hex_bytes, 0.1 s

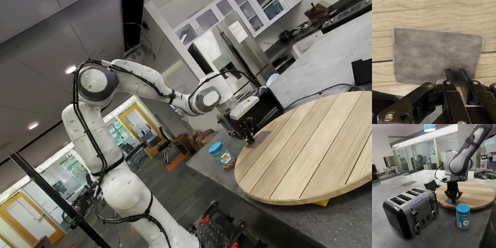R 79 362 829, -5 100 2, -91 -4 -40, 15. Camera 432, -12 15 98, 78 62 0

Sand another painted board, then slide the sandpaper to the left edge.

80381A755800800800D5D
